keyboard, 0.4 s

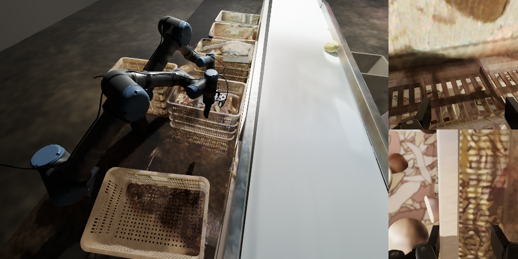R 88 867 806, 0 100 0, -28 0 -96, 51. L 150 1023 1198, 7 88 -47, 93 -22 -28, 70. Camera 1122, 0 79 61, 100 0 0

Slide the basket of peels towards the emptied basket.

R> x1 L> a1 s3 x1
